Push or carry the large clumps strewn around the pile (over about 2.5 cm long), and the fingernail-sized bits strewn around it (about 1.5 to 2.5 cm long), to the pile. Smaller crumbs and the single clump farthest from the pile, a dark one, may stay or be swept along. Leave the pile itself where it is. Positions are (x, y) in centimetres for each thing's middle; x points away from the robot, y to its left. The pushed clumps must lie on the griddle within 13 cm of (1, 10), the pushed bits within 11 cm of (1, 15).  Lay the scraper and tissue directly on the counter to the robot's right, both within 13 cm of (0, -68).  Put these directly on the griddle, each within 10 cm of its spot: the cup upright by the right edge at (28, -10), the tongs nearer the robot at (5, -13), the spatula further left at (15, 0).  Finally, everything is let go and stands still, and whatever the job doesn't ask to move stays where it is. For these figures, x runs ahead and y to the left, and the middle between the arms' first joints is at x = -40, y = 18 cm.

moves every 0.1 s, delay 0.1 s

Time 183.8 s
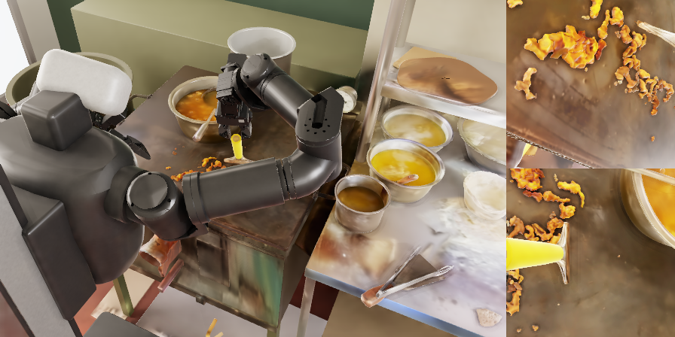C543 R496704503504591540599500489029e536637410 L434736501570571502503500400093e315700483

hold
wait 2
R505500503500503500490e500500500
R516500510501510500490e500500501
R532501518501520501490e500500502
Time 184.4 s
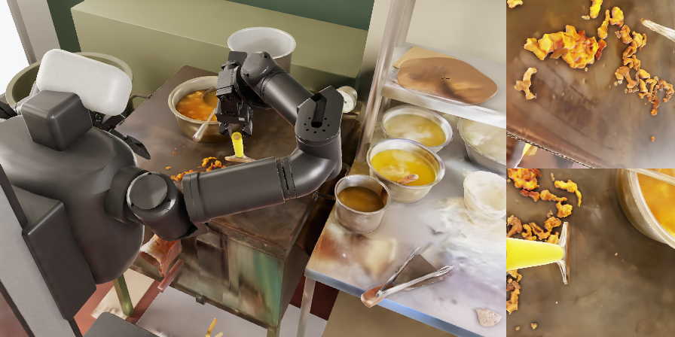C543 R499703505507591541598500482029e536637410 L434736501570571502503500400093e315700483

R547504520501528501490e499500503
R559506518500533500490e499500503
R565507510499535500490e499500504
R566508502498534500490e499500503
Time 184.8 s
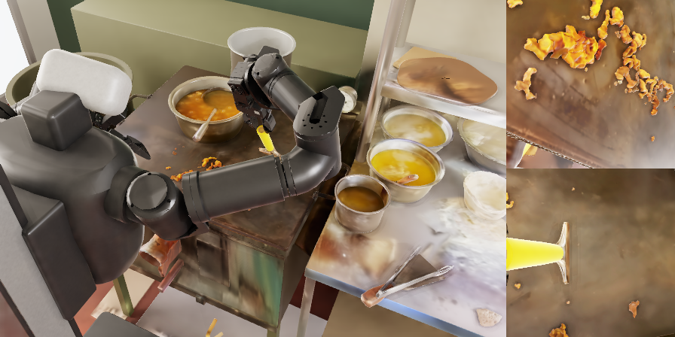C543 R522704512524591535580502440029e535637411 L434736501570571502503500400093e315700483

R559508494497531500490e499500502
R547507491498525499490e500500502
R528505493499515499490e500500501
R510504496499505500490e500500501
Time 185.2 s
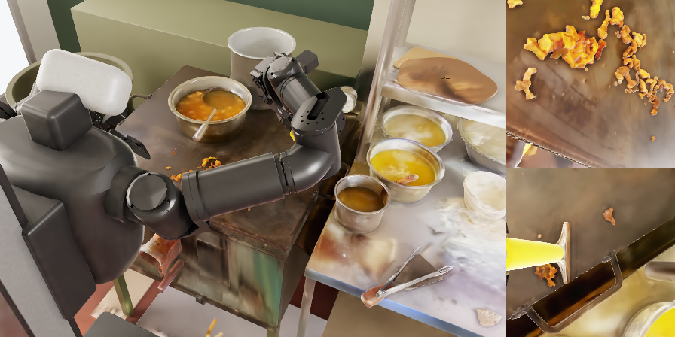C543 R541706510535591522554500416029e535637412 L434736501570571502503500400093e315700483

R503502499
hold
hold
hold
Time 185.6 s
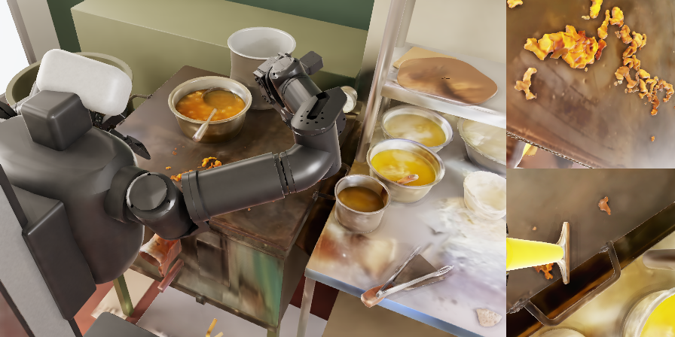C543 R542706510535591521553500415029e535637412 L434736501570571502503500400093e315700483

hold
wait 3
R497505499500501500508
R495511497
R494515496
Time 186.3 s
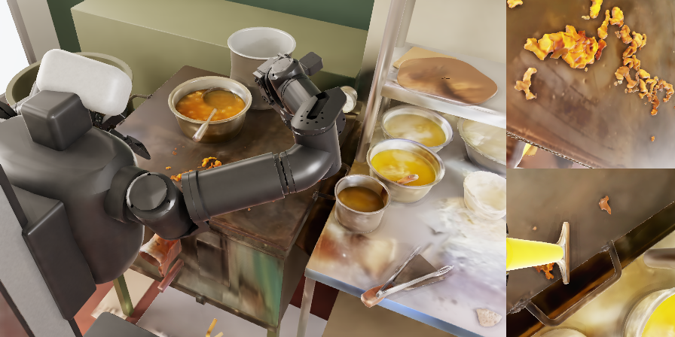C543 R540708509535591521553500415029e535637412 L434736501570571502503500400093e315700483

R496512496
R493507494
R490504492
R488503491500498500500
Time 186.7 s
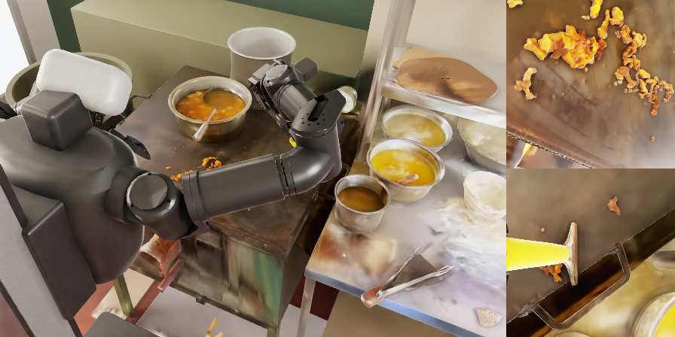C543 R537711508535591521553500415029e536638411 L434736501570571502503500400093e315700483

R488502491
R488501491
R488500491500499500500
R488500492500498500500
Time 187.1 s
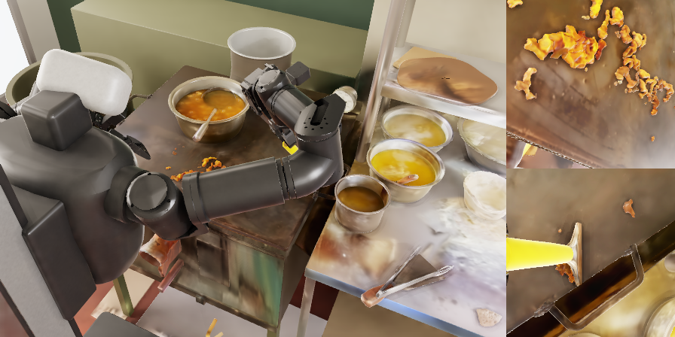C543 R532711504534591522555500416029e536638409 L434736501570571502503500400093e315700483

R491500493
R491499493500499500500e499494497
R490499492500498500500e499493496
R488499492
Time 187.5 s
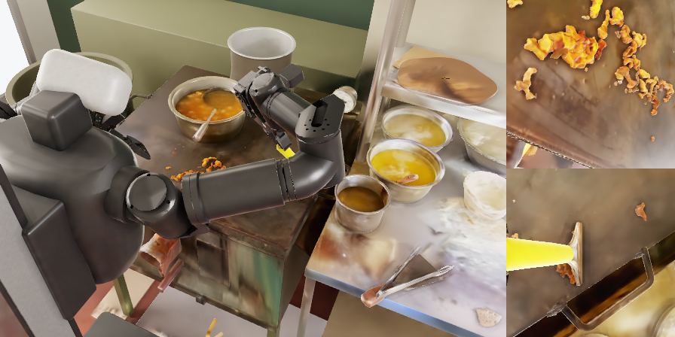C543 R528711502534591523557500418029e537638407 L434736501570571502503500400093e315700483

R488500492
R488501491499499500500
R488501491499498500500
R488500491
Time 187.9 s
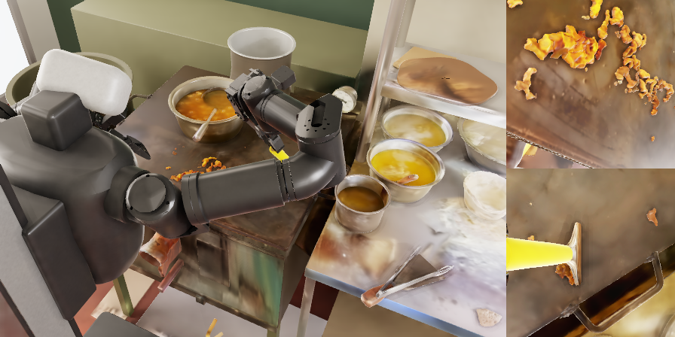C543 R522711499533591524559500419029e537637406 L434736501570571502503500400093e315700483

R491500493500499500500
R490500493
R489499492500499500500
R488499491500498500500
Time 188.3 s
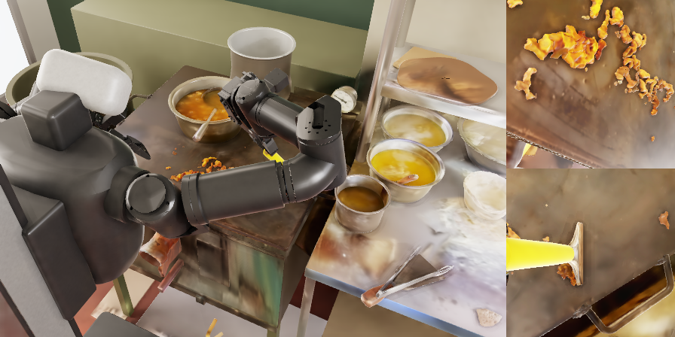C543 R518712496533592524560499420029e537637405 L434736501570571502503500400093e315700483

R488499492e499493496
R488499492501498500500e499492497
R488499492
R489500491500498500500
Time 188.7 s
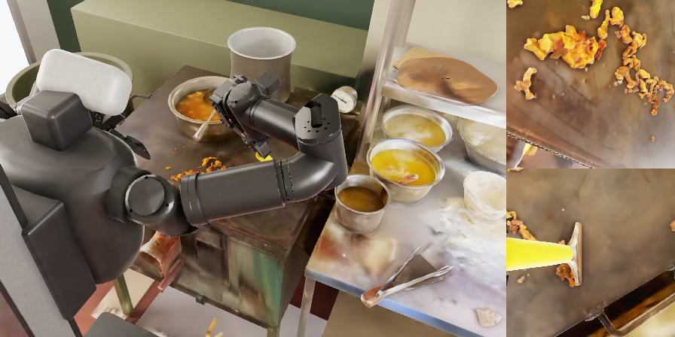C543 R513711493532591526562500422029e536635404 L434736501570571502503500400093e315700483

R491500493
R491500493
R490500492500499500500
R488500491
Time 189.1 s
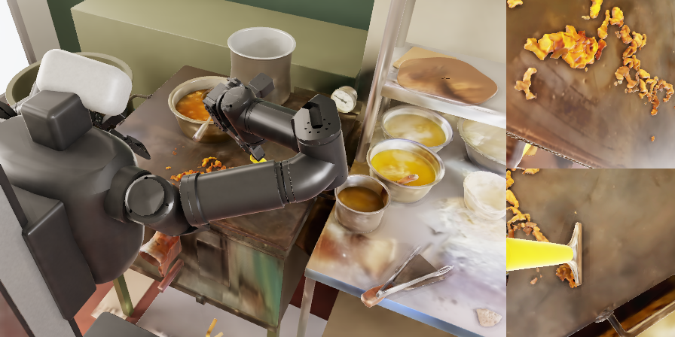C543 R508711490531591526564500423029e536634403 L434736501570571502503500400093e315700483

R488499491500499500500e498493499
R488499491500498500500e498492499
R489500492
R488501491500498500500
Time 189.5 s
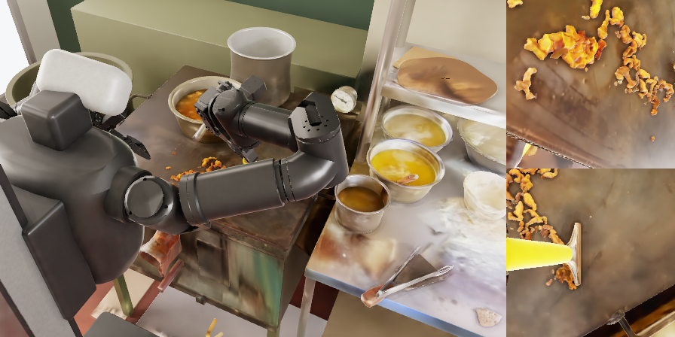C543 R504711487531591527565500424029e536633403 L434736501570571502503500400093e315700483

R490501492
R491500492
R490499492500499500500
R488499491
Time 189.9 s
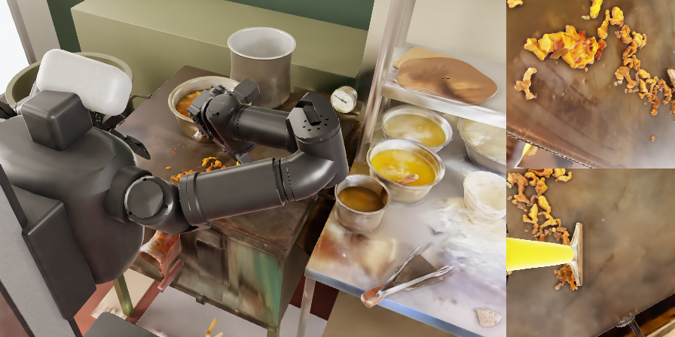C543 R499712483530591527567500426029e536632403 L434736501570571502503500400093e315700483

R489499492500498500500
R489499493e497492502
R491499493e497491502
R492500493500498499500
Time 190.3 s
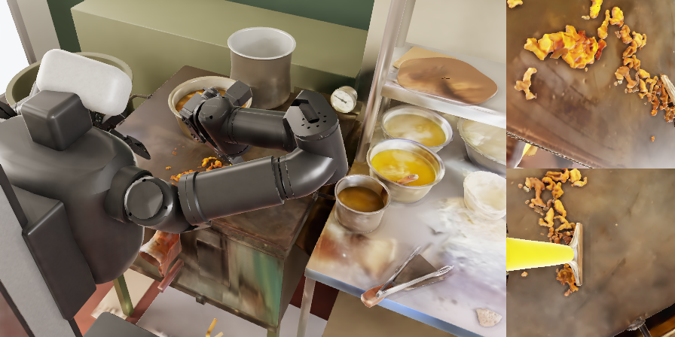C543 R495711481530591528568500427029e535631403 L434736501570571502503500400093e315700483

R492501494
R493500495
R495500495
R499499499
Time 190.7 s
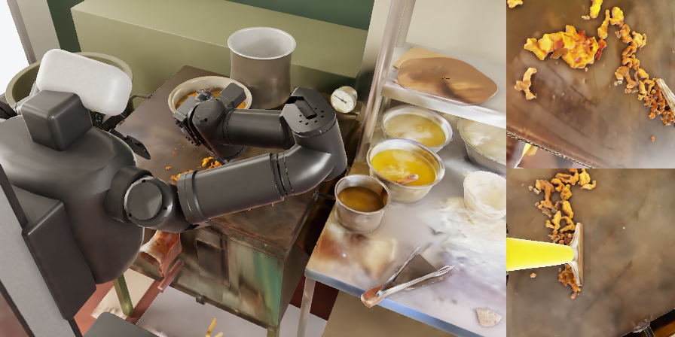C543 R493711479529591528569500428029e535630404 L434736501570571502503500400093e315700483

R502498502
R503497504
R503497504
R503497503
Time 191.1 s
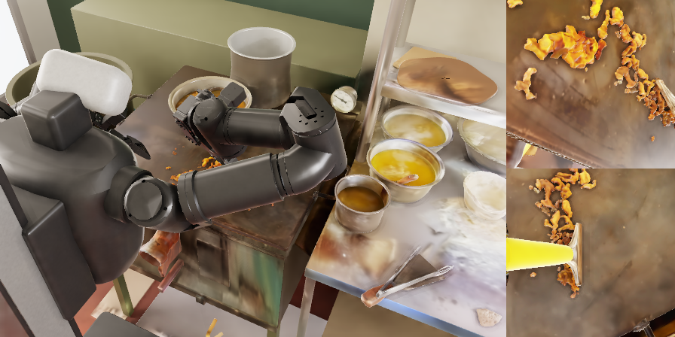C543 R493711479530591528570499428029e535630404 L434736501570571502503500400093e315700483

R503497503
R503497503
R502497503
R502497503
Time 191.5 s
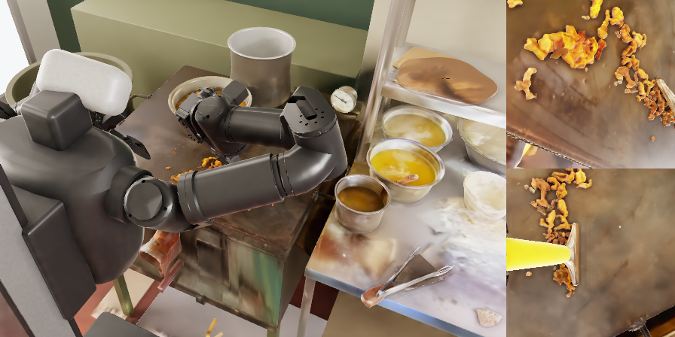C543 R495710480530591528569499428029e535629403 L434736501570571502503500400093e315700483

R502497503
R502498502
R501498502
R501498502
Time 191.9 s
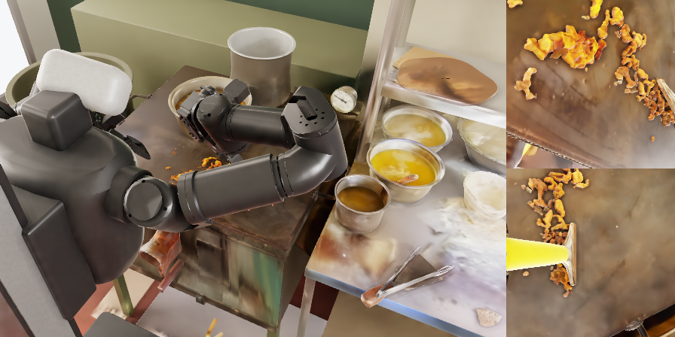C543 R495710481530591528569499428029e535629403 L434736501570571502503500400093e315700483

R501498503
R501498503
R502498502
R502498502
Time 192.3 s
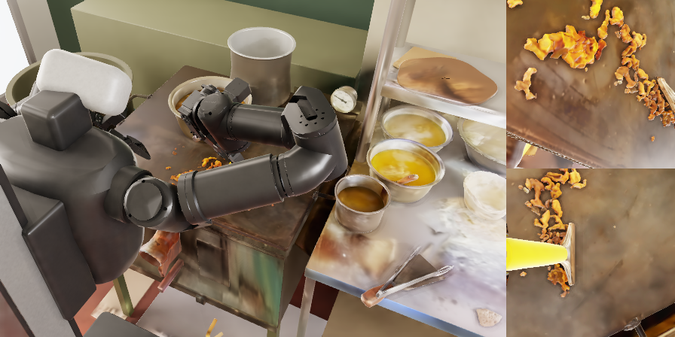C543 R496709482530591528570499428029e535629403 L434736501570571502503500400093e315700483

R501498502
R501498502
R501498502
R500498502
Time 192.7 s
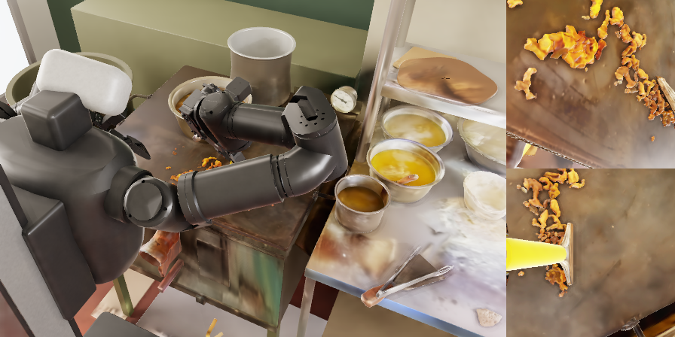C543 R497709482530591528569499428029e535629403 L434736501570571502503500400093e315700483

hold
hold
hold
R500498501501499500490
R500497500
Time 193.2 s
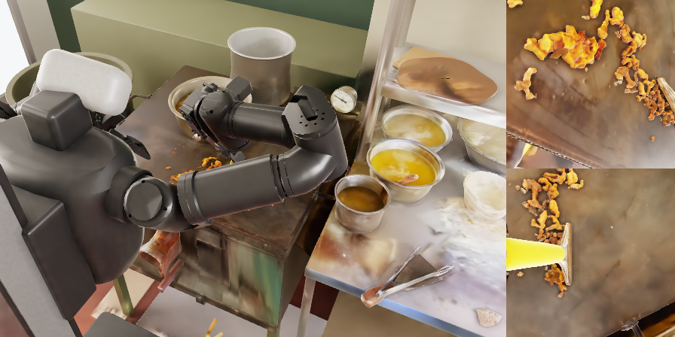C543 R496709482529591528570499428029e535629402 L434736501570571502503500400093e315700483

R500492500
R500487500
R501484501
R501490501
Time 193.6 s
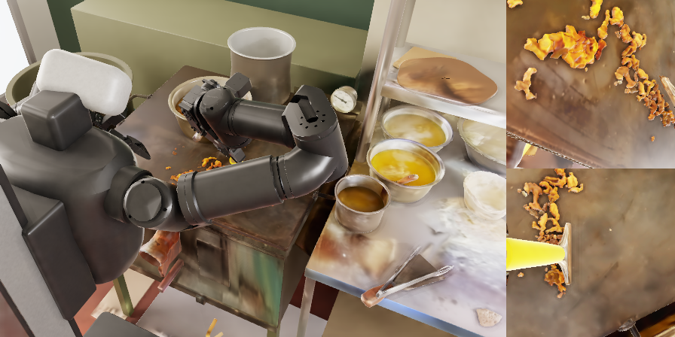C543 R496705482529591528570500429029e535629401 L434736501570571502503500400093e315700483

R501496500
hold
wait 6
R502499504501499500490e500499499
R506496514506496499490e500497493
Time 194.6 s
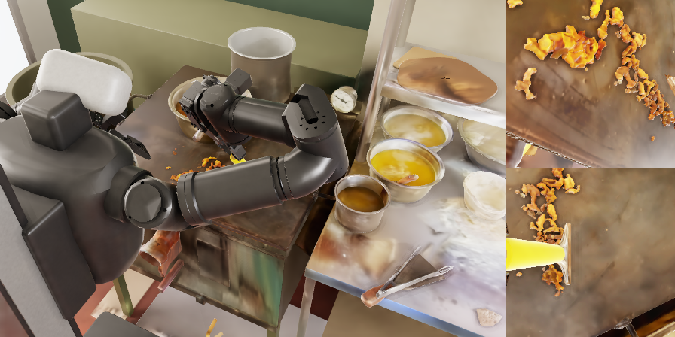C543 R496703483529591529571500429029e535628399 L434736501570571502503500400093e315700483

R513492526511493498490e500495485
R518488531514489497490e500495478
R522486532516485497490e500496472
R523487526514483496490e499498468
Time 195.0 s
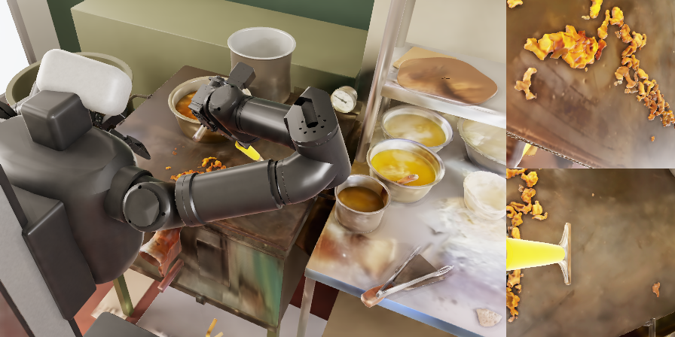C543 R502699496524582552583510445029e534627392 L434736501570571502503500400093e315700483

R522491517512483496490e499501469
R519497509509482496490e499505469
R517505499505483497490e499508472
R514510493502485498490e499509476
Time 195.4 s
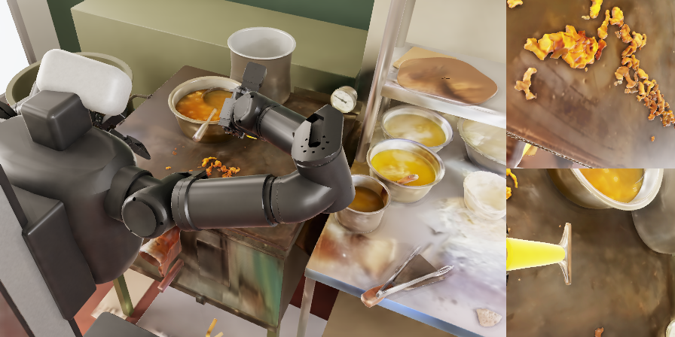C543 R508697500511572568596511473029e534628380 L434736501570571502503500400093e315700483

R510513489500487499490e499509481
R507513489499490500490e499508486
R506509493499495500490e500505492
R504503498e500502497
